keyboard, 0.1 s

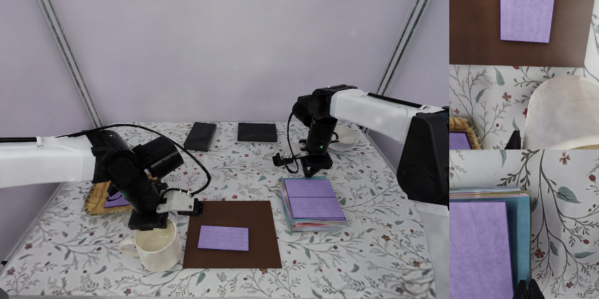R 241 499 481, 0 100 -1, 1 1 100, 0. L -154 486 312, 14 98 11, 0 11 -99, 10. Camera 578, -1 64 77, 100 1 0

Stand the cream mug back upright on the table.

L> a12 f6 s4 x10
